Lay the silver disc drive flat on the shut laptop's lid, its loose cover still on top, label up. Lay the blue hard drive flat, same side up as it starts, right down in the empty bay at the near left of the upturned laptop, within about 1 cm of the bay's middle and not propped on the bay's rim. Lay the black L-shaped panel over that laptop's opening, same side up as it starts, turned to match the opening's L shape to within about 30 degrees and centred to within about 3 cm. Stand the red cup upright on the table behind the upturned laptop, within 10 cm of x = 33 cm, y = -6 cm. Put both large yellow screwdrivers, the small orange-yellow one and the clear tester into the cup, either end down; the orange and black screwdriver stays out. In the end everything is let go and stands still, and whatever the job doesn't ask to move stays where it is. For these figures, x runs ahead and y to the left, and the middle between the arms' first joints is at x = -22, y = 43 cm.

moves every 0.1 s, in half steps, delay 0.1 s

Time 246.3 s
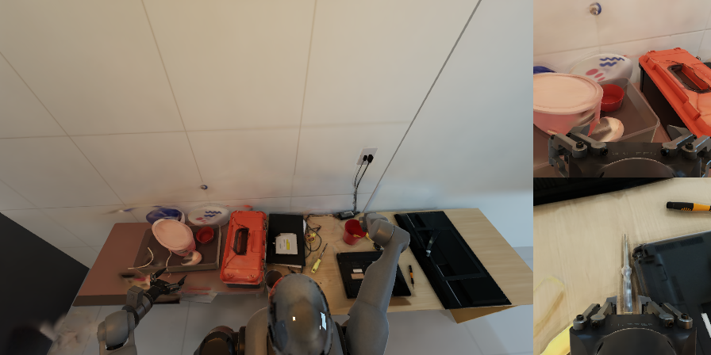C547 R667816396541591493484499401028e611684345 L398753339524556579596500471104e413726198

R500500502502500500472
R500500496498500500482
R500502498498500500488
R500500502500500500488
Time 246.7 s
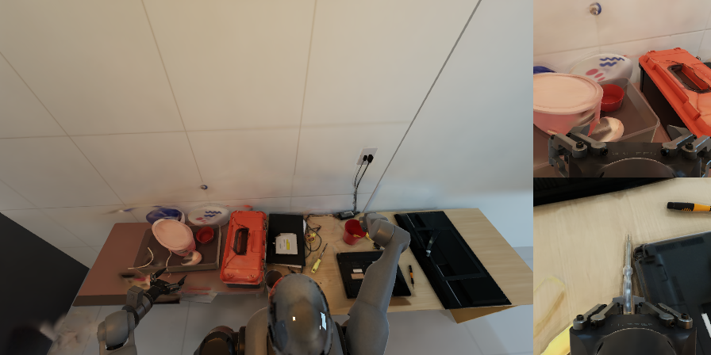C547 R667816396541591493484500401013e611684345 L398753339524556579596500471104e413726198

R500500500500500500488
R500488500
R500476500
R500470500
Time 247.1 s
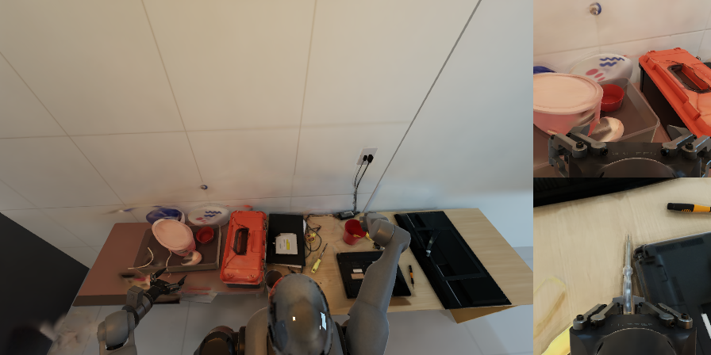C547 R667814396541591493484500401013e612683344 L398753339524556579596500471104e413726198

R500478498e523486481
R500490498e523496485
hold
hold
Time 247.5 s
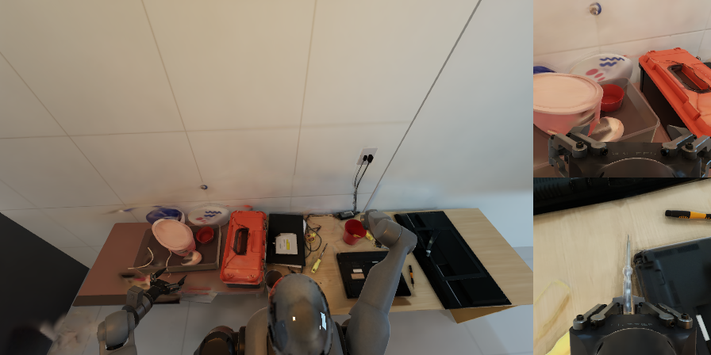C547 R667811396541591493484500401013e614681342 L398753339524556579596500471104e413726198

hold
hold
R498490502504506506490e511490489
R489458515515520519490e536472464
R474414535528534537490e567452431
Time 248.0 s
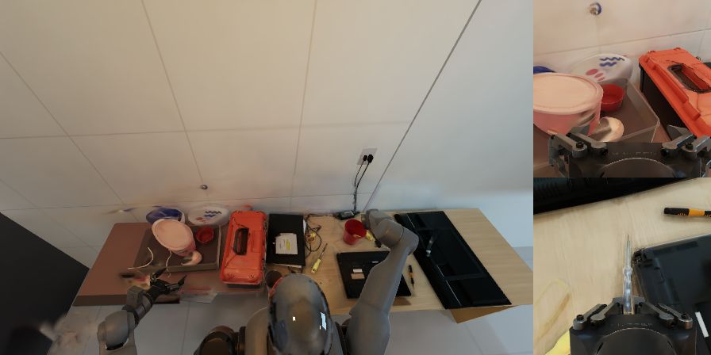C547 R665809396535593494478502402013e619678337 L398753339524556579596500471104e413726198

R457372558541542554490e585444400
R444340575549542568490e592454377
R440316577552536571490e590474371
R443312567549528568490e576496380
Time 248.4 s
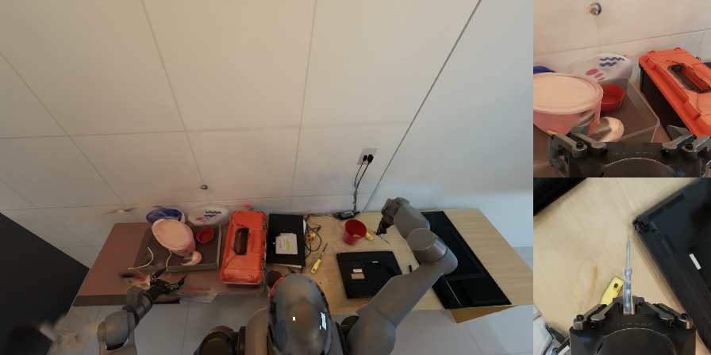C547 R654779408492598520447513416013e634671318 L398753339524556579596500471104e413726198

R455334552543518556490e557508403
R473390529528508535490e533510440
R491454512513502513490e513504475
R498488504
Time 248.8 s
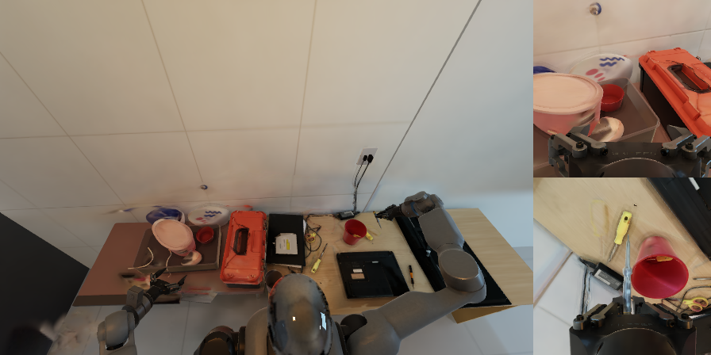C547 R647756415469586541437514424013e643671303 L398753339524556579596500471104e413726198

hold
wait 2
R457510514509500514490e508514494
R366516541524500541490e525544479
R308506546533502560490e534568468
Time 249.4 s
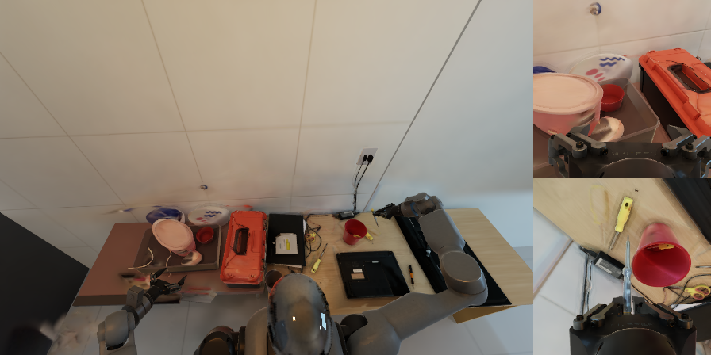C547 R636757421459576550434513426013e645675301 L398753339524556579596500471104e413726198

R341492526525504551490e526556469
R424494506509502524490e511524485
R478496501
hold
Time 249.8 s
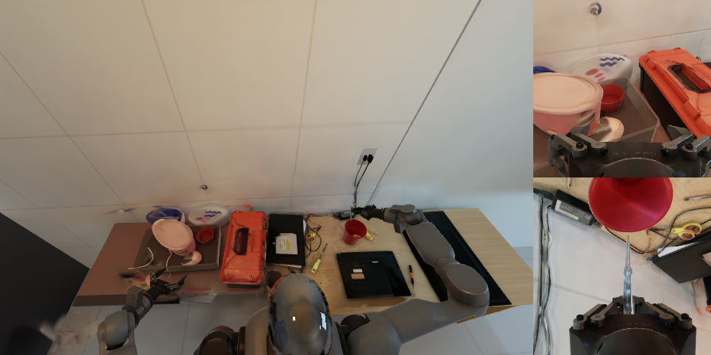C547 R616756424444560558430505428013e649682298 L398753339524556579596500471104e413726198

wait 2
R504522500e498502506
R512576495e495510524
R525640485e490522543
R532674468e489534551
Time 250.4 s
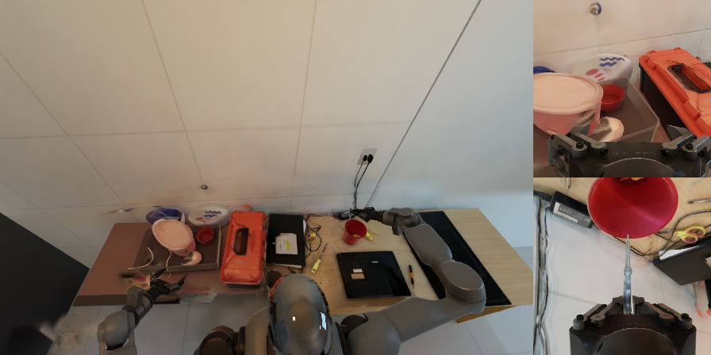C547 R617769424444558559431506428013e648684301 L398753339524556579596500471104e413726198

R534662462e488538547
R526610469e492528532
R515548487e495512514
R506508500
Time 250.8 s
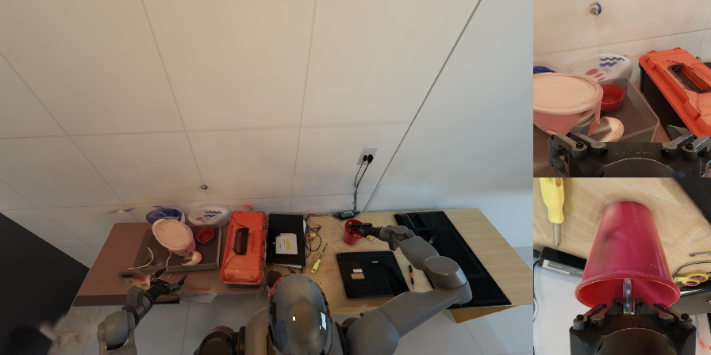C547 R622792417444560558430505428013e646689308 L398753339524556579596500471104e413726198

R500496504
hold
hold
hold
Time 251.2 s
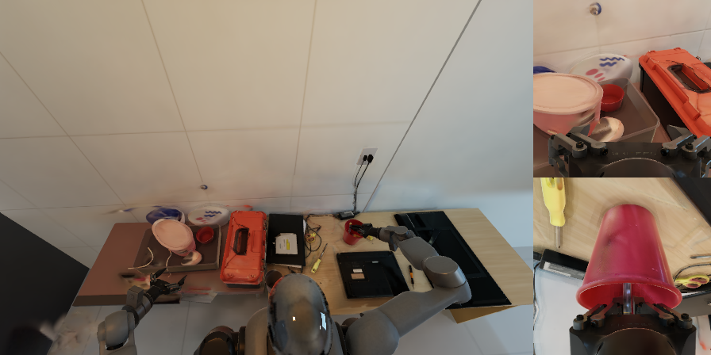C547 R622792418444559558430505428013e646689307 L398753339524556579596500471104e413726198

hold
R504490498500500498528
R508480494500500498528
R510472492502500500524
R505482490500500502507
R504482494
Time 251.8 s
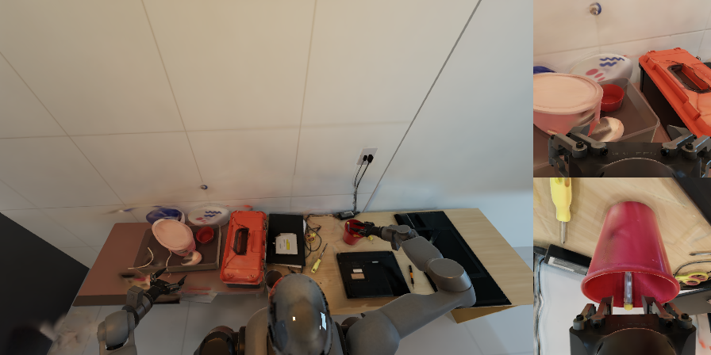C547 R623787417445559559430506428040e648688304 L398753339524556579596500471104e413726198

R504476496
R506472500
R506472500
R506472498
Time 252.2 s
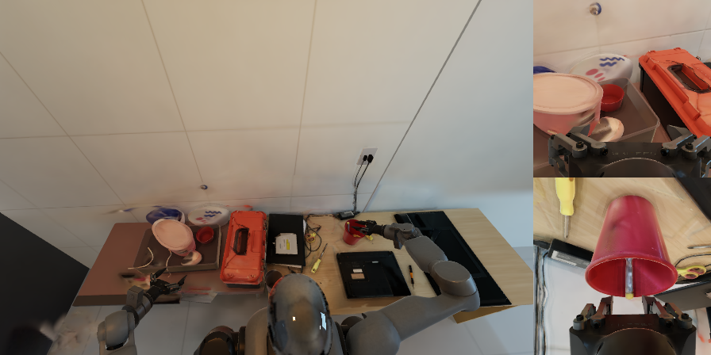C547 R624782417445559558430506428040e648687301 L398753339524556579596500471104e413726198

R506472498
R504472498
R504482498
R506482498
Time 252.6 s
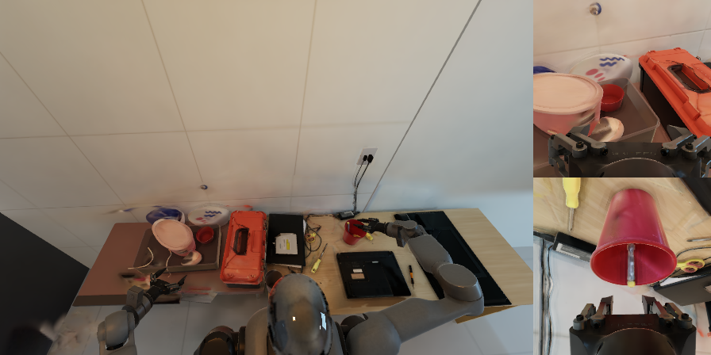C547 R625777417445559559430506428040e649686299 L398753339524556579596500471104e413726198

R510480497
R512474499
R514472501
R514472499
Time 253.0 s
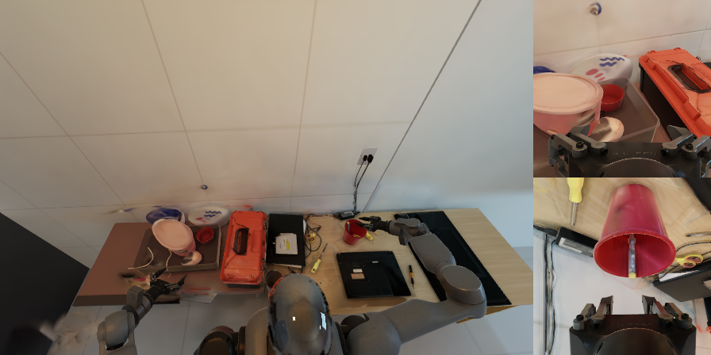C547 R627772417444559558431505428040e650685297 L398753339524556579596500471104e413726198

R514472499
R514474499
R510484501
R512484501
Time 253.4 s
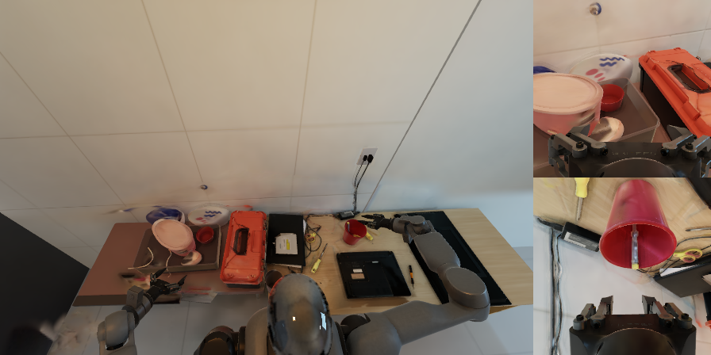C547 R629767417444559558431505428040e650685295 L398753339524556579596500471104e413726198

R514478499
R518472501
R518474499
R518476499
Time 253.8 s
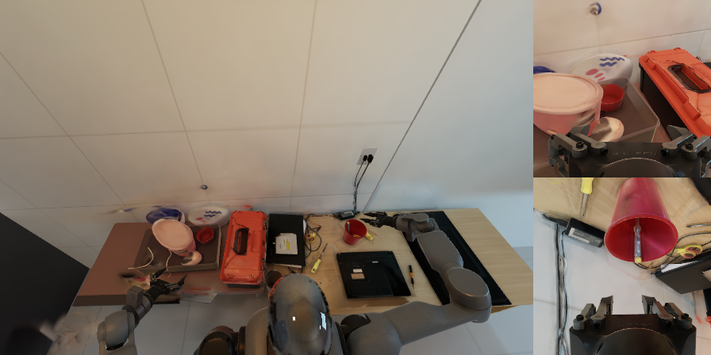C547 R631762417444559558431505428040e650684294 L398753339524556579596500471104e413726198

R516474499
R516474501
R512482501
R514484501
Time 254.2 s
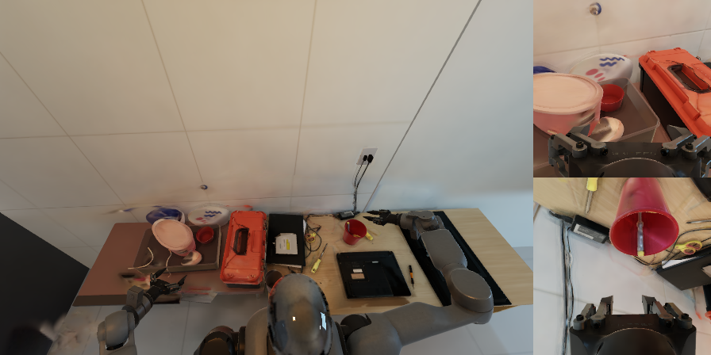C547 R634757417444559558430505428040e650683293 L398753339524556579596500471104e413726198

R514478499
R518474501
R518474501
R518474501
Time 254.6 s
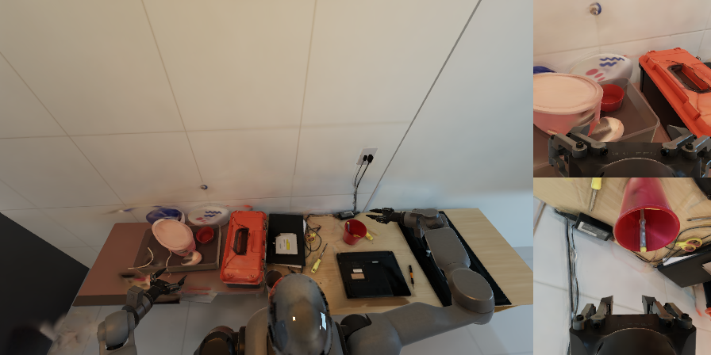C547 R636753417444559558431505428040e650683293 L398753339524556579596500471104e413726198

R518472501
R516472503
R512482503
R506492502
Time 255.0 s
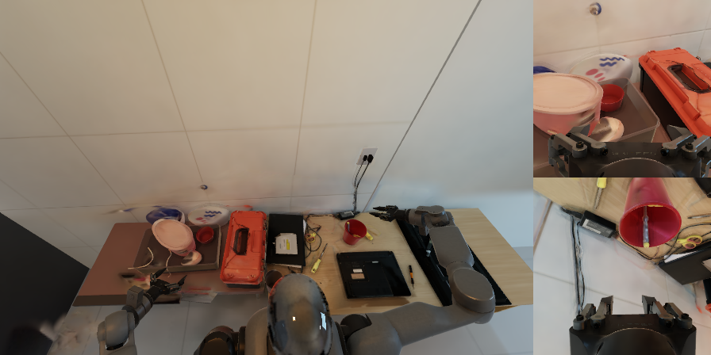C547 R639748417444559558431505428040e650682293 L398753339524556579596500471104e413726198

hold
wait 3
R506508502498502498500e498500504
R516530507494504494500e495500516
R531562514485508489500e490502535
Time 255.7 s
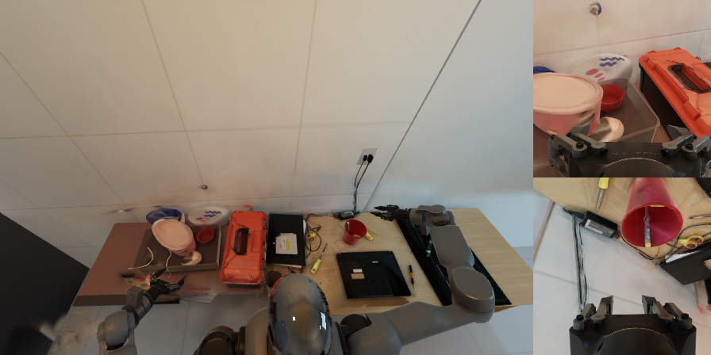C547 R640750418446561558430505429040e649682296 L398753339524556579596500471104e413726198

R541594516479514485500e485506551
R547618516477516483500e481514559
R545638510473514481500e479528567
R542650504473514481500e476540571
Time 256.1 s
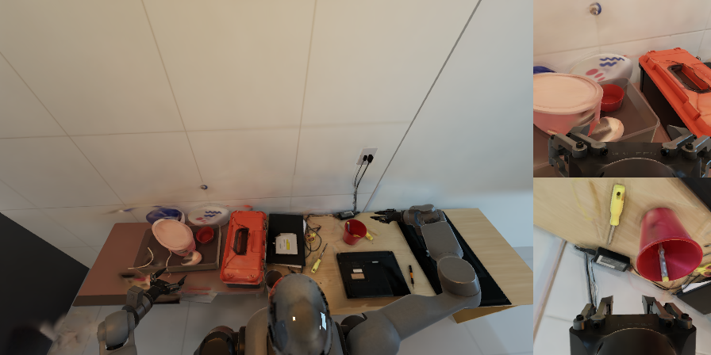C547 R649772421460576551423503436040e646685306 L398753339524556579596500471104e413726198

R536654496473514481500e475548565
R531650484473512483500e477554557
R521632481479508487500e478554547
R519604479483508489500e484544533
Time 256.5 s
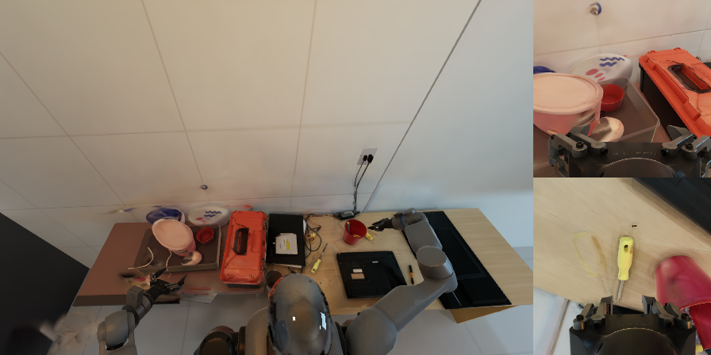C547 R654801419473588540419501442040e642693317 L398753339524556579596500471104e413726198

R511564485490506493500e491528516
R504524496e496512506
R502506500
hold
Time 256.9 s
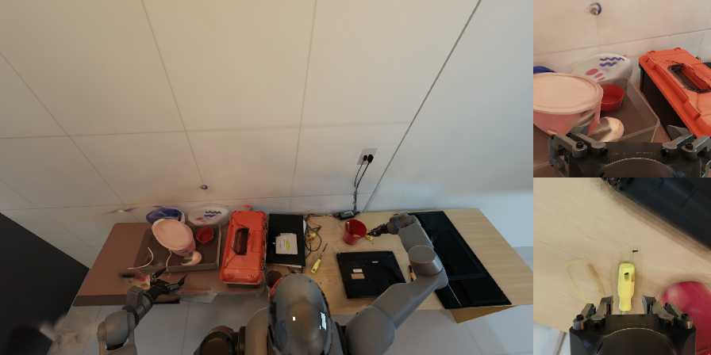C547 R655809417477590536417501444040e640698321 L398753339524556579596500471104e413726198

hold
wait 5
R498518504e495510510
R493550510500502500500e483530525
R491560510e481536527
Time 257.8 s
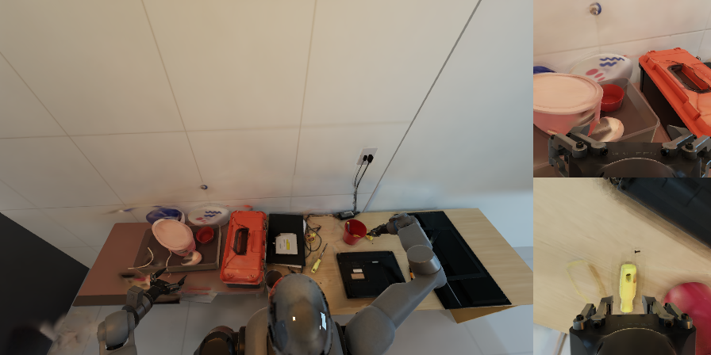C547 R655813419477590537417501445040e639700322 L398753339524556579596500471104e413726198

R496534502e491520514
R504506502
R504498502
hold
